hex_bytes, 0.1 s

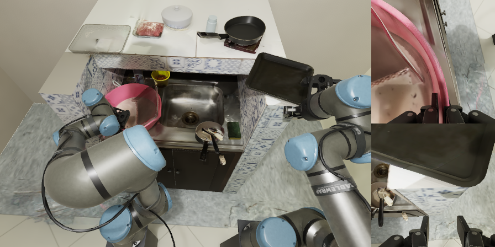R 402 604 454, 6 88 46, 100 -2 -9, 40. L -318 906 582, 15 98 13, -28 16 -95, 8. Camera 1018, 1 82 57, 100 -1 0

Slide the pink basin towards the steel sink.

7EF7EF80A81480F7F68AA8328038038097F37D4FF9
